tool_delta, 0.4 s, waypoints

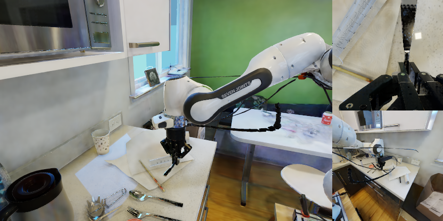R 38 467 638, 2 100 1, 86 -1 -52, 11. Camera 556, 0 36 93, 100 0 0

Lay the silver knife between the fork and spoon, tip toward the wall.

R459512498502499438489
